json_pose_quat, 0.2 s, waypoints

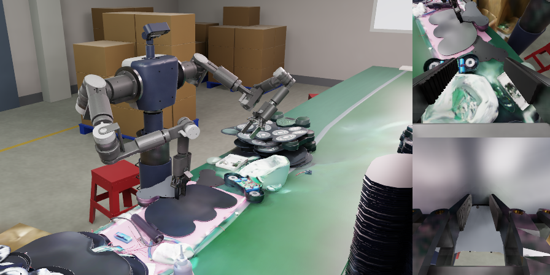R 378 -270 47, -11 2 -99, -7 -100 -1, 31. L 479 137 222, -38 -59 -71, -84 54 0, 73. Camera 1333 -1481 873, -53 78 -34, 83 56 0
{"right": {"position": [0.378, -0.270, 0.047], "rotation": [0.007, -0.998, 0.037, 0.054], "gripper": 0.031}, "left": {"position": [0.479, 0.137, 0.222], "rotation": [0.335, 0.445, -0.810, 0.183], "gripper": 0.073}}

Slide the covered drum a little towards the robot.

{"right": {"position": [0.375, -0.270, 0.047], "rotation": [0.006, -0.998, 0.039, 0.053], "gripper": 0.030}, "left": {"rotation": [0.334, 0.444, -0.811, 0.183], "gripper": 0.075}}
